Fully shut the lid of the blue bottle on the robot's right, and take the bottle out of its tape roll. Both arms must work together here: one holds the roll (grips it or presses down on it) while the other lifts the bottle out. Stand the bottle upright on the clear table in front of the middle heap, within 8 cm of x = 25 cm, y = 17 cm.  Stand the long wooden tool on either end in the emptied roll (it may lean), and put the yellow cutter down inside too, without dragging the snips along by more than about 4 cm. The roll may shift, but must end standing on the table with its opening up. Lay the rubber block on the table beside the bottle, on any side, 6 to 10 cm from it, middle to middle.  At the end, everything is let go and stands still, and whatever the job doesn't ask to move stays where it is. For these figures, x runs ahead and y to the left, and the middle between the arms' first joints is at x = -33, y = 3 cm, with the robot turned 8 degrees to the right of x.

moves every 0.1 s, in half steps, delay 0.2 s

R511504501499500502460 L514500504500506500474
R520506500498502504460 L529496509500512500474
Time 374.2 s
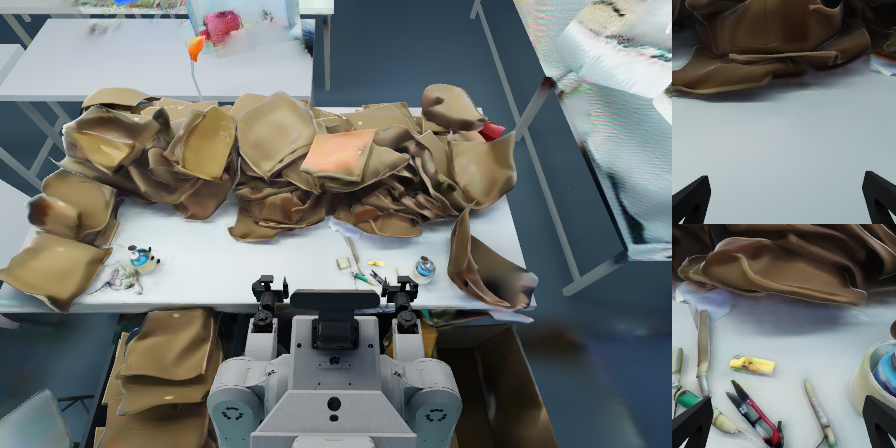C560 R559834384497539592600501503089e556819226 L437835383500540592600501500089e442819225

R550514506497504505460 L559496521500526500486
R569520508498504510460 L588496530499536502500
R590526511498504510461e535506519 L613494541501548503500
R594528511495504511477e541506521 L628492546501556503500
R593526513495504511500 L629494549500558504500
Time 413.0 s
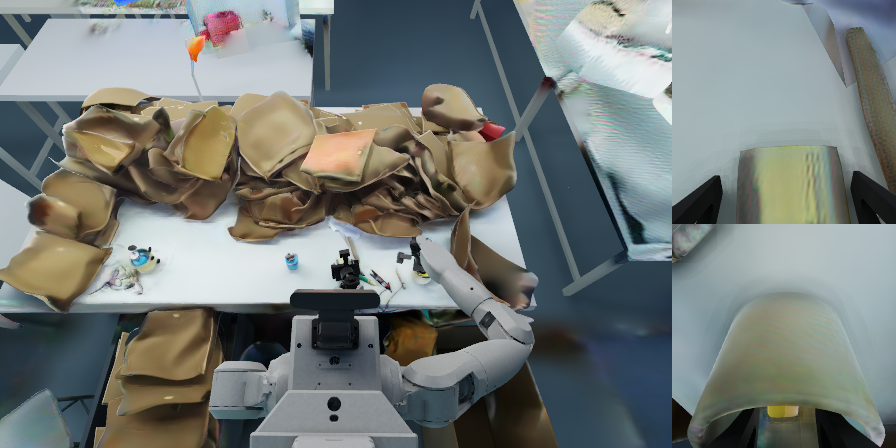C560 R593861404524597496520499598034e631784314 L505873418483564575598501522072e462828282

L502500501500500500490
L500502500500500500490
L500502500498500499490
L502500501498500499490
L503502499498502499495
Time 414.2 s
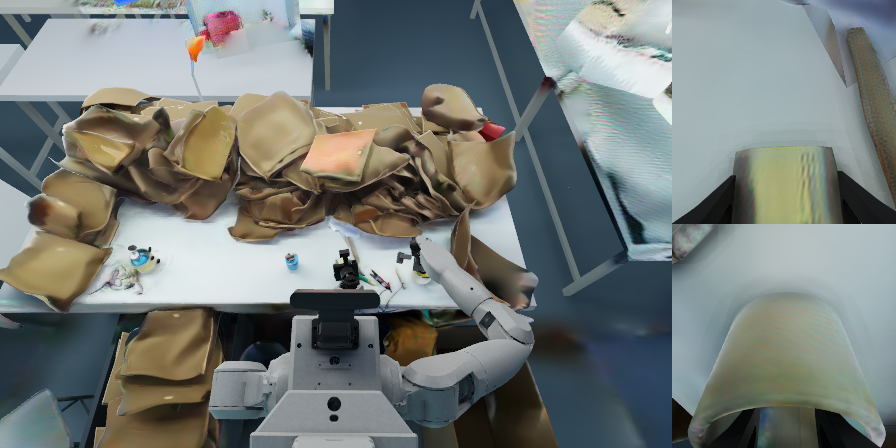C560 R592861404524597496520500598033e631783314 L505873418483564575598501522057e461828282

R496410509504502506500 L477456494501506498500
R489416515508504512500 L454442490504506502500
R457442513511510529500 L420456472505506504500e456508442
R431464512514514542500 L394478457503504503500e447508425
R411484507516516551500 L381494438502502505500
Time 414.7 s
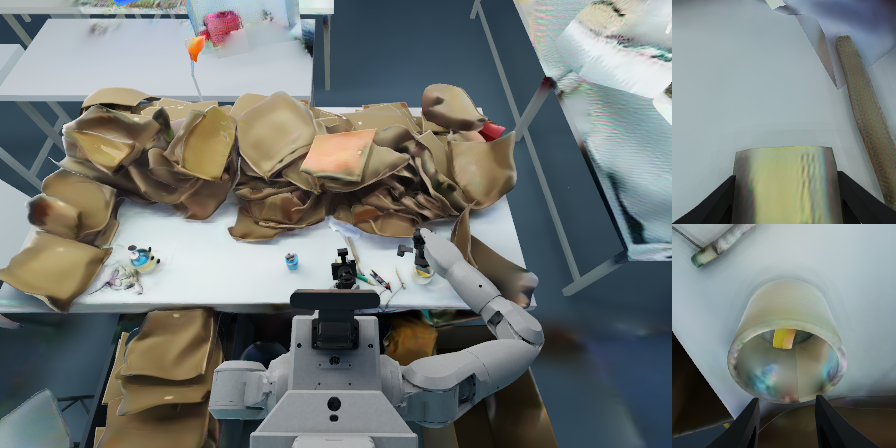C560 R587842406512599498523499597033e634780313 L501866415491565575599498513057e454828276

R394496501514516560500 L384500433500504504500
R377510498518522561500 L378496435502504505500
R370514504523530564500e423618424 L371488440504504506500e409486420
R361522506527542561500e388644408 L389488449504504506500e421484432
R352528511531556561500e346666391 L407494454502502505500
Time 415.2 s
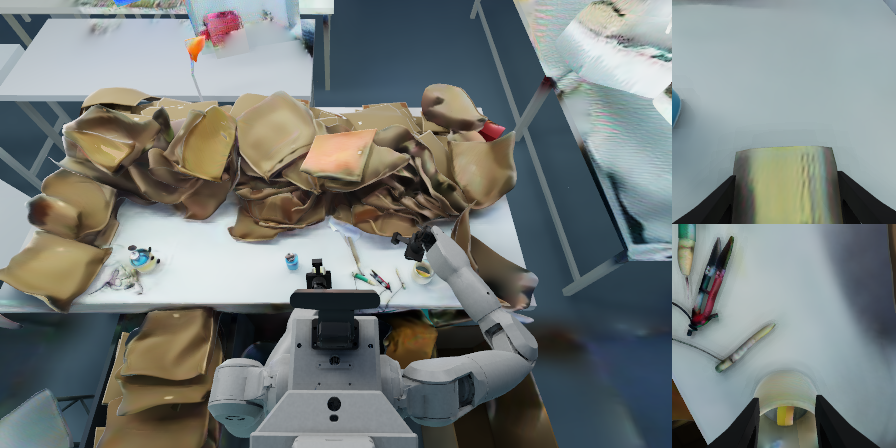C560 R568838410474595515537495593033e629791305 L473866400495566575600498509057e437828260

R349542512533570557500e295680372 L444510483
R345556510535584554500e242686354 L466520511
R345566512536598552500e183682337 L481520531
R343574515538612551500e119670323 L487520533505498503500
R348576518539622549500e083646320 L491510524505498503500
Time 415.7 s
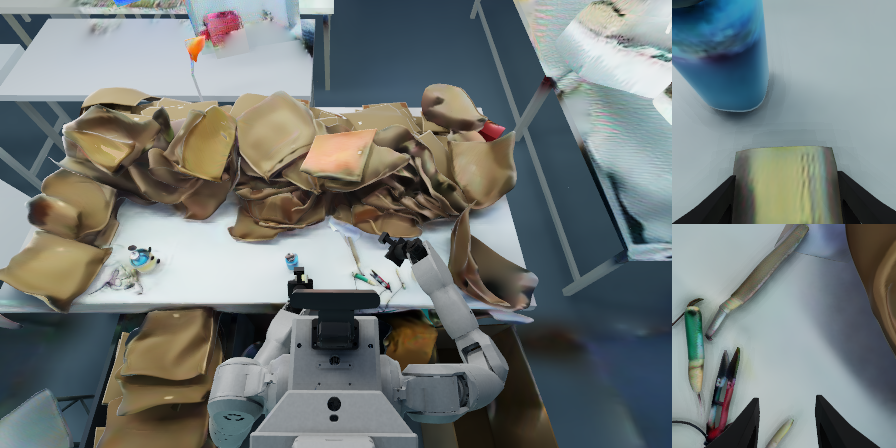C560 R548842414459583537557492582033e610810294 L460872396495566575600500506057e426826253

R349582516539630549500e052620316 L491504514
R364580512534626546500e069596326 L493500506
R378578505531622543500e091574336 L494498504
R399572499524612540500e132556353 L494498504
R419566493517600534500e173540368 L495498502
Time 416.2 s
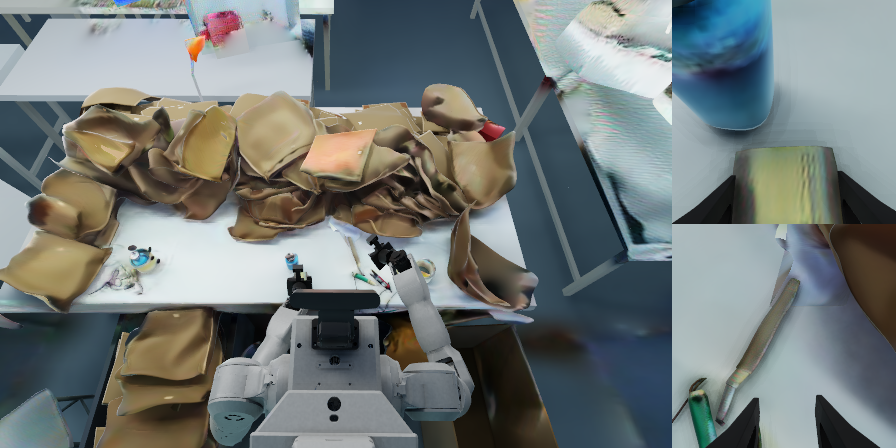C560 R535845417459573554573491568033e589822285 L459873400495565576600499507057e426826256

R437560488513588530500e214526385 L493498501
R452554484509576524500e255514402 L493498501
R463548480504564520500e298506417 L495498502
R472538480501550516500e341500435 L497498503
R480530482499536513500e383496452
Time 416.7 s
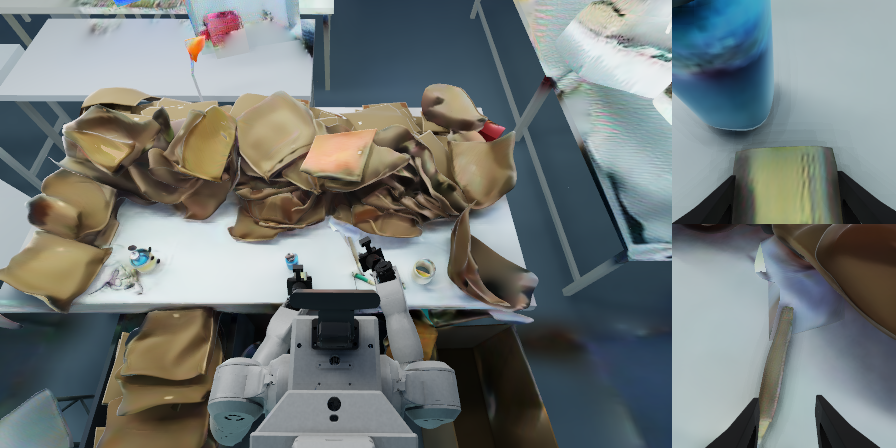C560 R526850419470563572590495542033e561829274 L459873400495564576600500507057e426826256

R484520486498522508500e428496471
R488510492500508504500
hold
R510496502
R505496503
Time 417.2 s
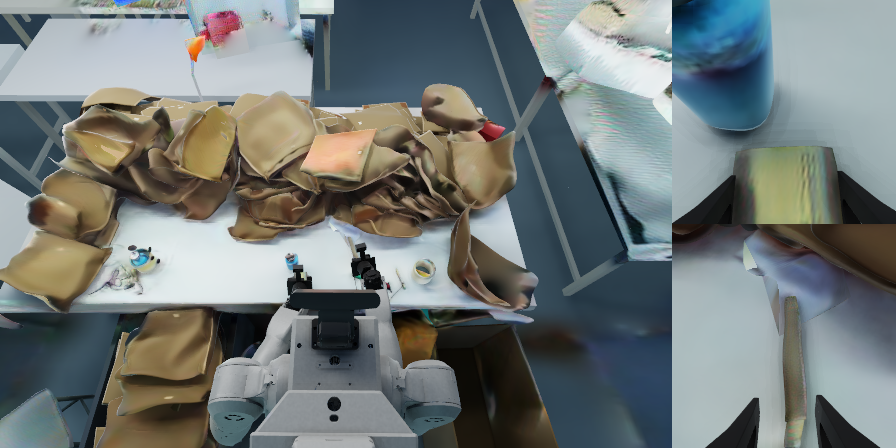C560 R522854416478561576596501527033e544829267 L459873400495564576600500507057e426826256

R504498502
hold
R502508505498500499519 L501500498500500500524
R499520511496498498519 L500500500500500500524
R496540522495498497512 L500490496500500500516
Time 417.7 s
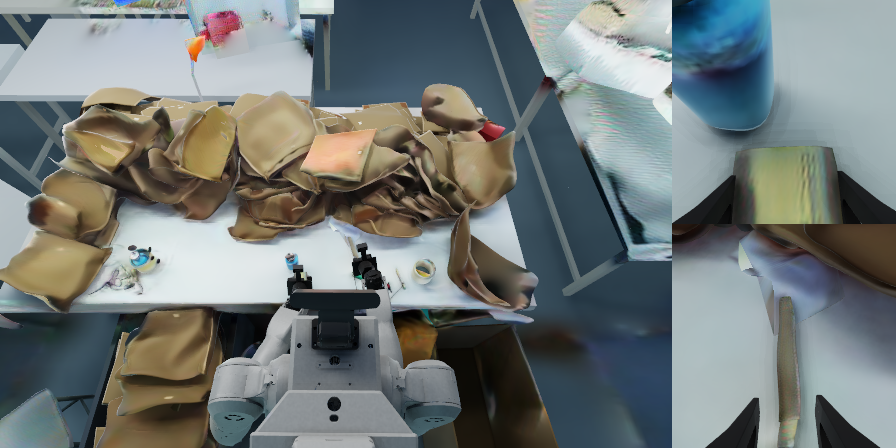C560 R523855417478561576596501527040e545829268 L459873400495564577600500507064e426826256

R496556531493500497500 L502478492
R494558532493500497500e516502542 L503454479500506500500
R493550530e520500538 L507432470503512499500
R496536522 L507412457510528498500
R500530515 L503408446512540497500
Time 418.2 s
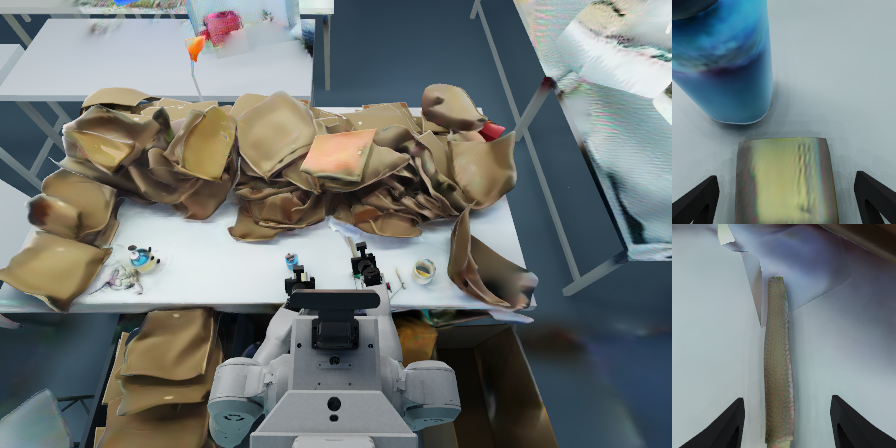C560 R523866422480566573596500527051e546829274 L460869397495565576600501505079e423825254

R497524505 L499414440513544500500e368444461
R498518504 L499414440513546500500e369438468
R497512501e517500506 L501432454511534501500e399448480
R497508503e519500507 L499448469508524502500e428460489
R501504503 L500472485504512500500
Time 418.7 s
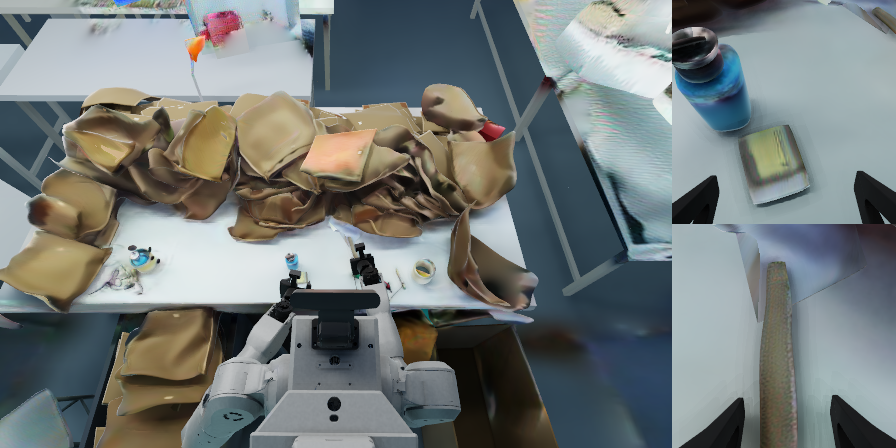C560 R523873424480566573596500527051e548829277 L461850385521558579597500474079e403817246

L504486495
L508494497
L507494499
L507492499
L507492499
L504496500
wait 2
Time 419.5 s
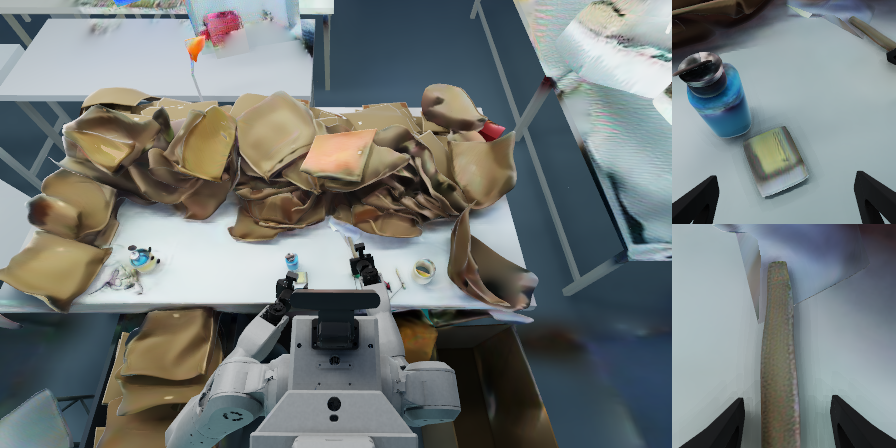C560 R522873424479566573596500528051e550829278 L460846384524556579595502470079e395813245

hold
R498500499498500499495
R496500498498500499495
R496498498500500500490
R496500498500500500490
R496500498500500500490
R496500498500500500490e511500501
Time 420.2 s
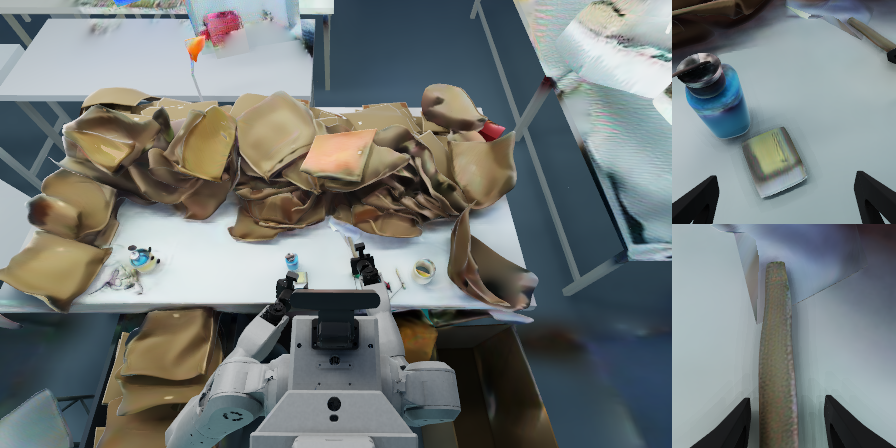C560 R523873424480566573596499527038e550829278 L460846384524556579595501470079e395813245

R498500499500500500490e511500501
R496500498500498500490
R500492500500500500490
R500486500500500500490
R501480498500500500490
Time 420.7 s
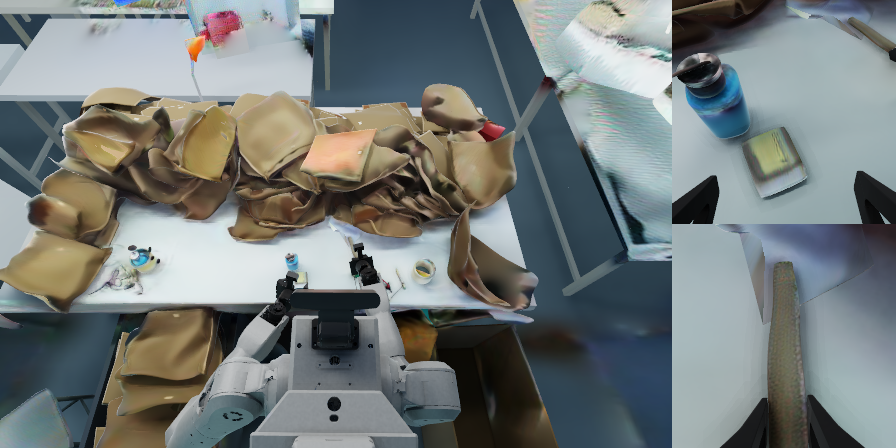C560 R521873424480566573596499527023e550829278 L460846384524556579595501470079e395813245

R500470500500500500495
R498478499500500500495
R500492500500500500495e513500501
R500500500500500500505e514500502
R506502501
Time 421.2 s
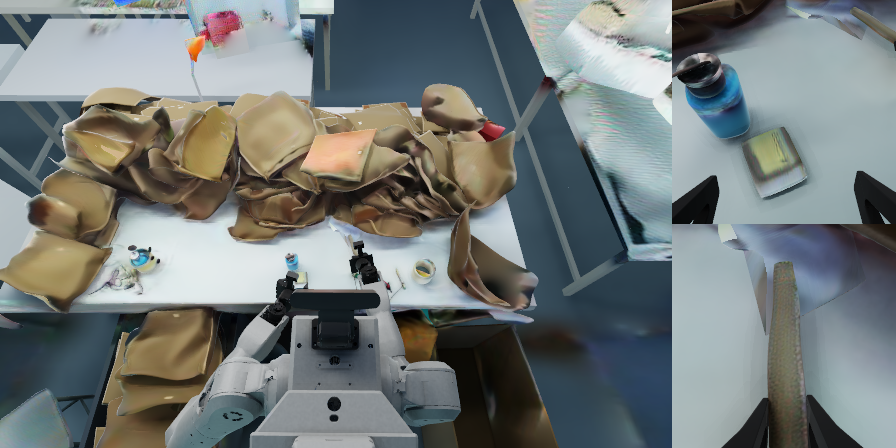C560 R521869424480566573596500527022e551829278 L460846384524556579595501470079e395813245

hold
hold
hold
hold
hold
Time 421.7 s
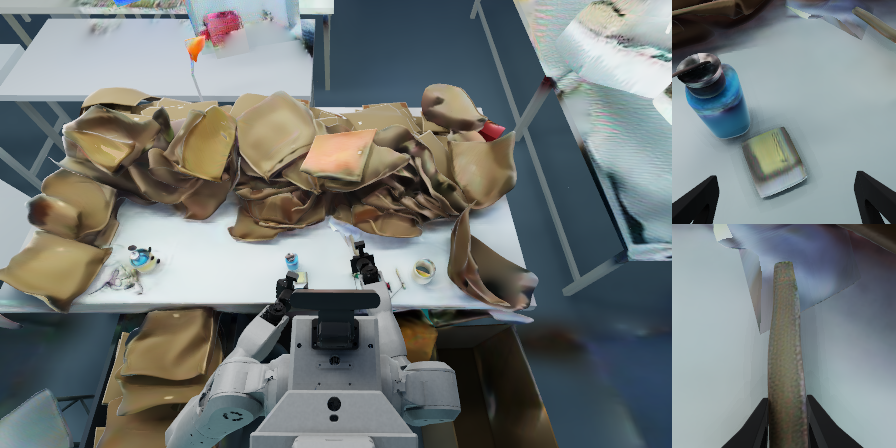C560 R522869424480566573596499527022e552829278 L460846384524556579595501470079e395813245

hold
hold
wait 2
R498486499
R500474500
R505444498500492500500
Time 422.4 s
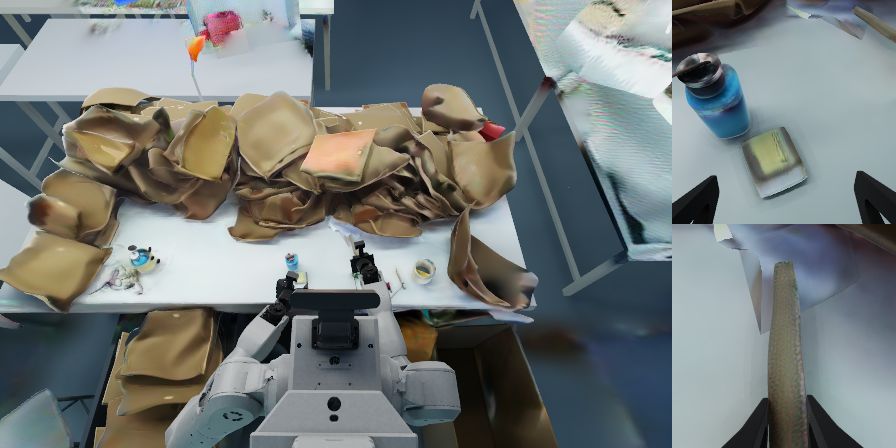C560 R522869424480566572596499527022e554829278 L460846384524556579595501470079e395813245

R512420497500486500500
R543410493498468495500
R562412489496452489500
R589418484492436485500e740446567
R606416476489422482500e778410585
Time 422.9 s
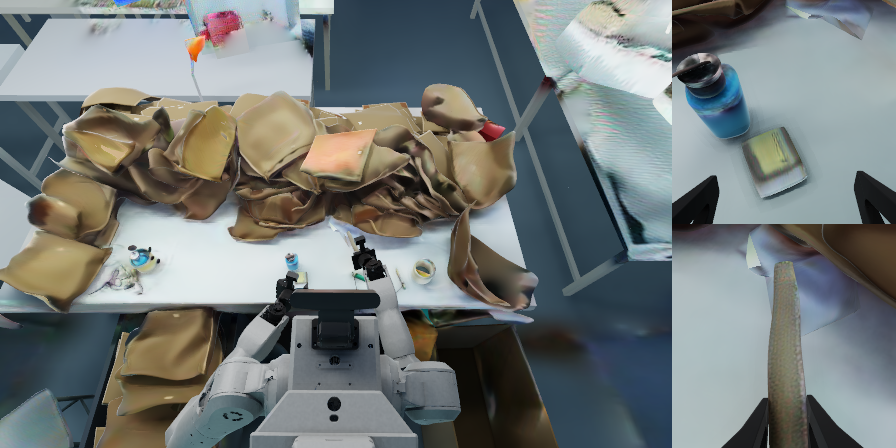C560 R523853423469567568591500542022e565828281 L460846384524556579595501470079e395813245

R620404470488408479500e804372601
R628392462484392477500e817334614
R652388458484382468500e821302625
R671384454485370462500e813274632
R695386451485360451500e797258634
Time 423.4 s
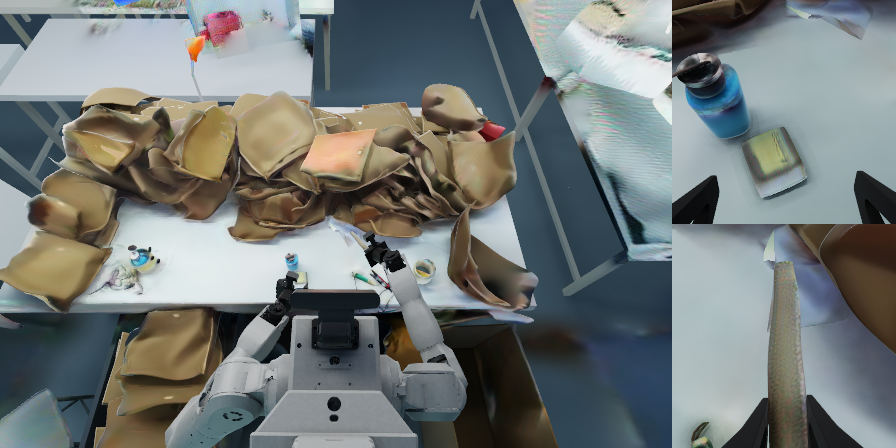C560 R531846422455570555575496566022e591820290 L460846384524556579595501470079e395813245

R715388450487354443500e776248632
R734398448488348431500e750246627
R754406448492346421500e722252616
R767416452497346412500e693264603
R776424456502350406500e664282587
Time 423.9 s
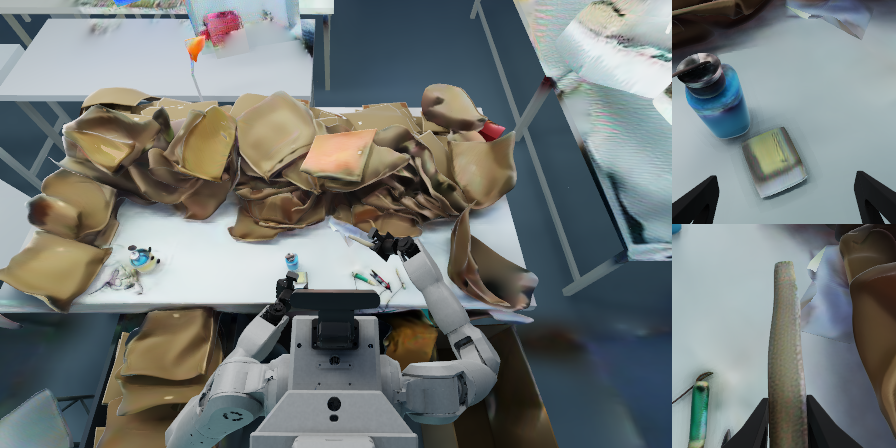C560 R537836420442574534538488592022e614804303 L460846384524556579595501470079e395813245

R779436464507354400500e639302571
R774446471511362399500e616324554
R758456481518370400500e596348536
R739464490522380405500e579372519
R708468499524392414500e565396503
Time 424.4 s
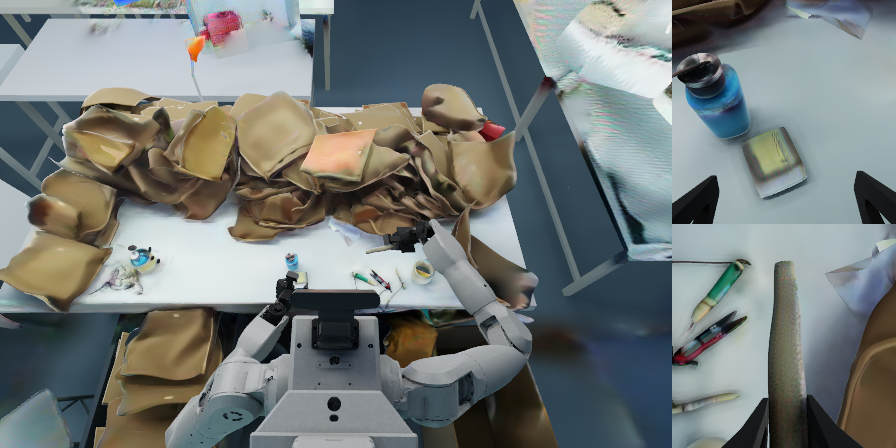C560 R561829415460591508468478592022e632783313 L460846384524556579595501470079e395813245

R668474508525408428500e553422491
R617482508523428447500e539446483
R571488504519448465500
R535496501511470481500
R517504497505482489500
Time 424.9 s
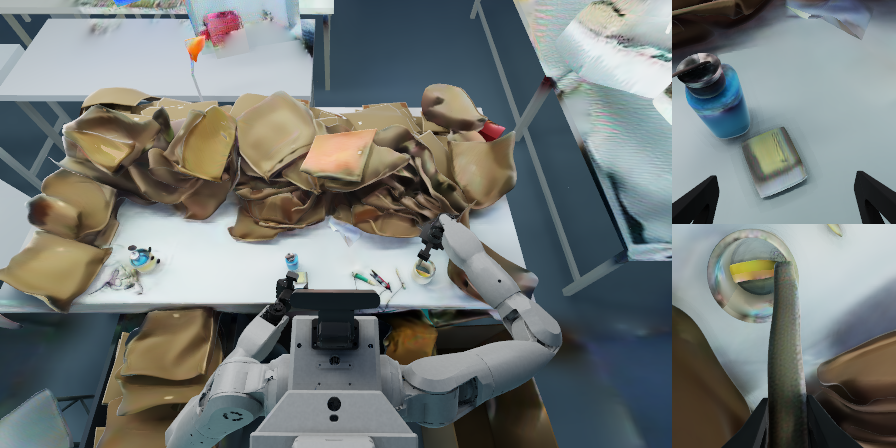C560 R595825416506599515412498548022e642767313 L460846384524556579595501470079e395813245

R504502500502492496500
hold
R499504497
R499504497
hold
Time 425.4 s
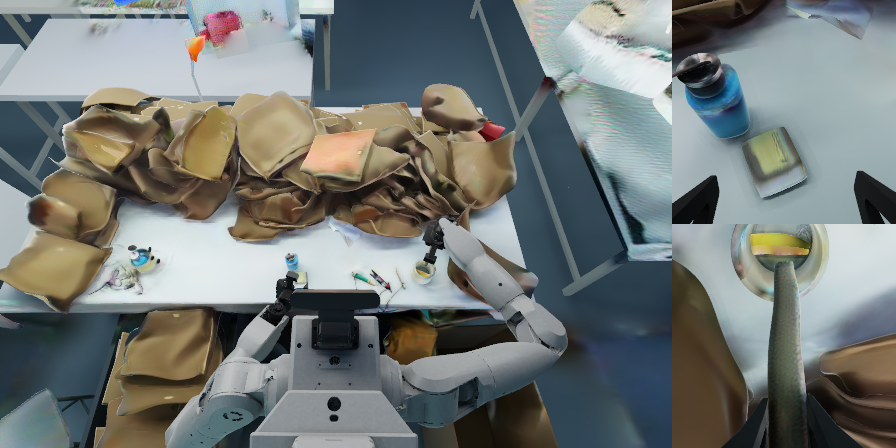C560 R597825416508598518409500541022e644765311 L460846384524556579595501470079e395813245

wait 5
R500510496
R500520491
R499542484
R499556479
R499566479
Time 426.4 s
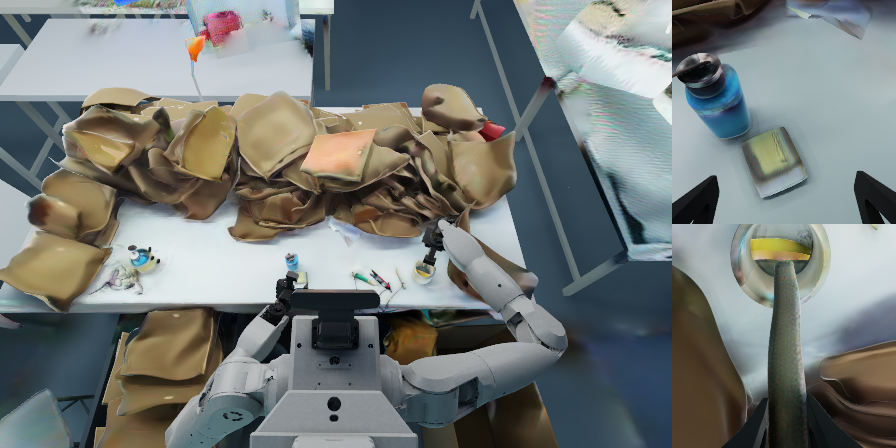C560 R596828415508598518408500540022e644766310 L460846384524556579595501470079e395813245

R498568486
R500566491
R496566494
R494552493
R498538495
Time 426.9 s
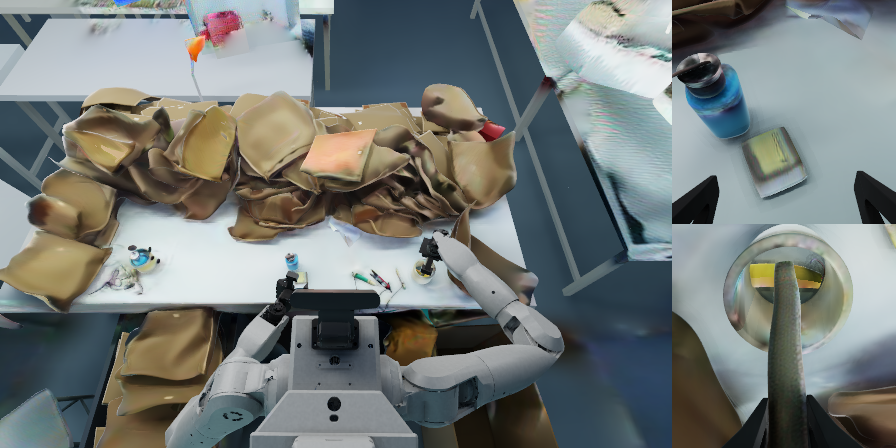C560 R596844412509598518408501539022e642770308 L460846384524556579595501470079e395813245

R500524500
R499518502
R501510503
R499504502
hold
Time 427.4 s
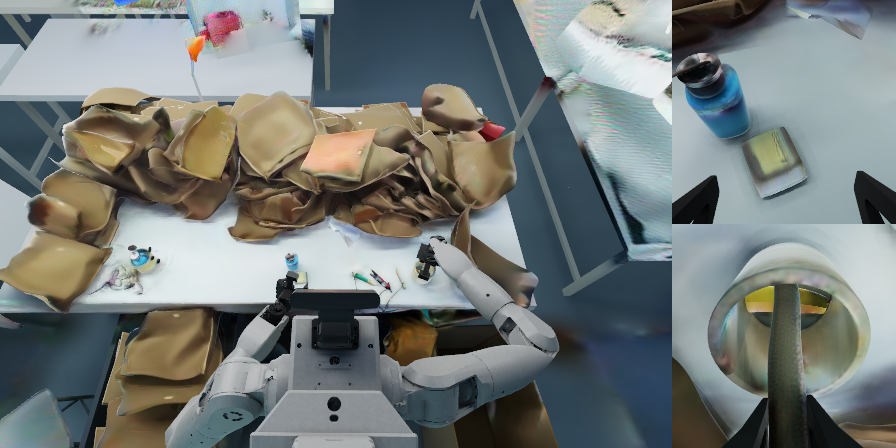C560 R595851410509598517408501539022e641773308 L460846384524556579595501470079e395813245

hold
R503498503
R503498503
hold
R501500503500500500523
R499500502500500500523
R499500502500500500515
hold
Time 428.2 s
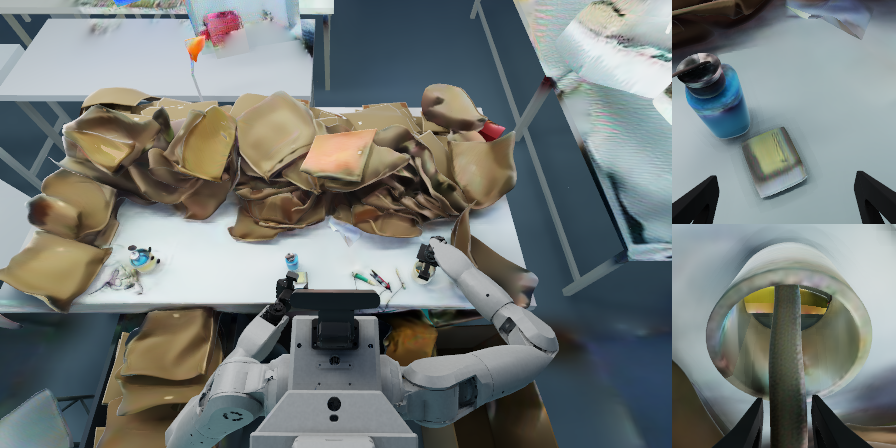C560 R596852410509598517408501540042e641773308 L460846384524556579595501470079e395813245

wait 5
R499486497
R498472495
R496442489
R497414488
R502394492
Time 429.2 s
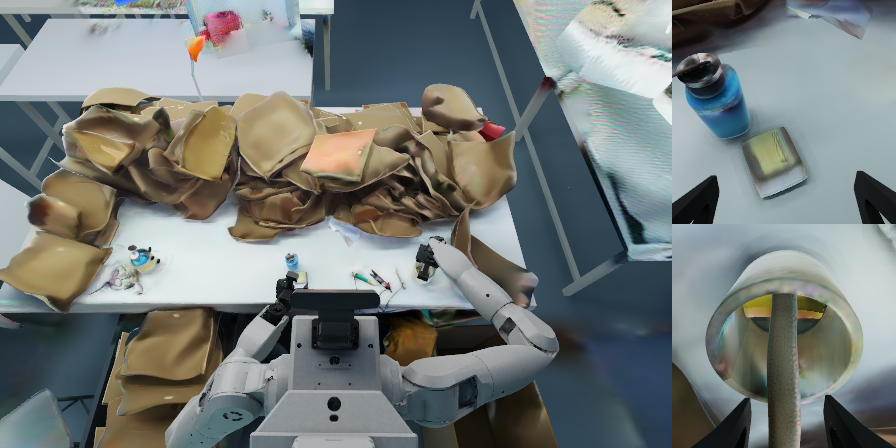C560 R594849408508598515408502539043e642771307 L460846384524556579595501470079e395813245

R502390492
R501420494
R498448495
R502476496
R500494496
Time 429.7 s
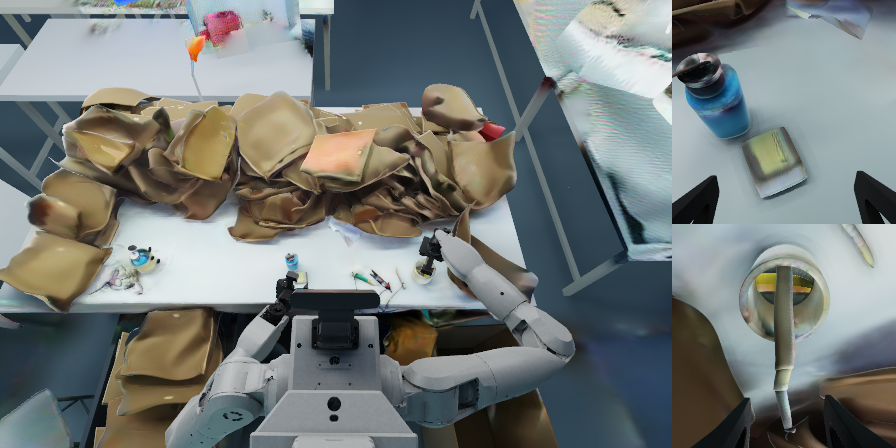C560 R594826407509598518408501540043e647764306 L460846384524556579595501470079e395813245

hold
hold
hold
hold
hold
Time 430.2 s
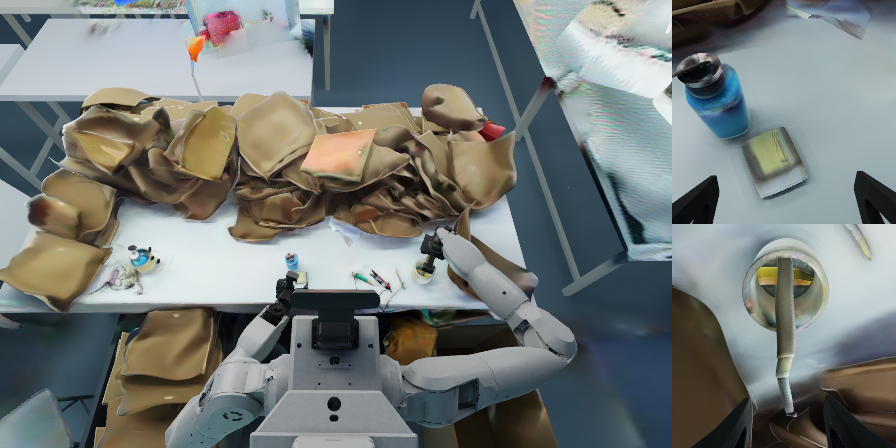C560 R594825407509598518408501540043e647763306 L460846384524556579595501470079e395813245

hold
hold
hold
hold
hold
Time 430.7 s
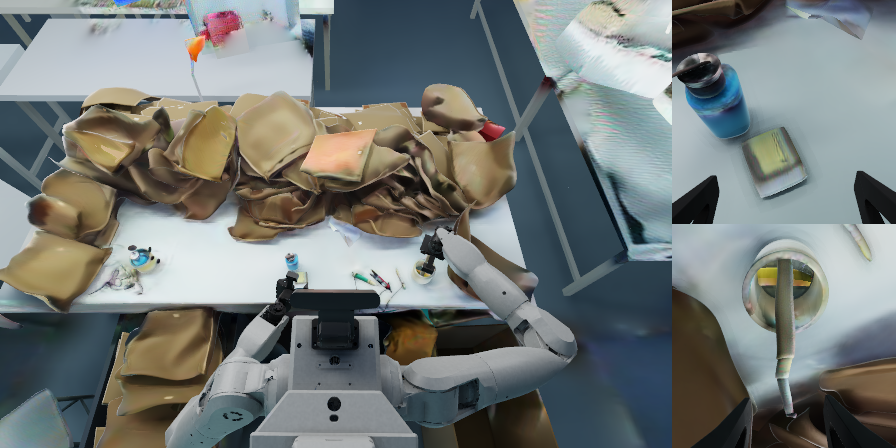C560 R594825407509598518408501540043e647763306 L460846384524556579595501470079e395813245

hold
hold
hold
hold
hold
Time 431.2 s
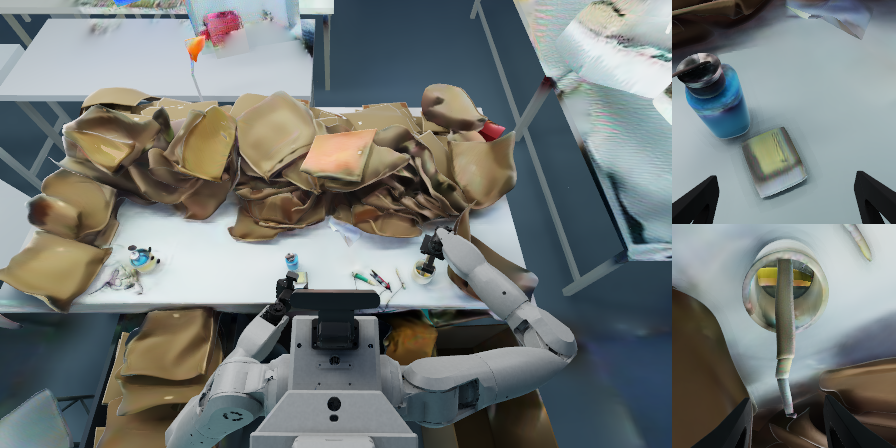C560 R594825407509598518408501540043e647763306 L460846384524556579595501470079e395813245

done
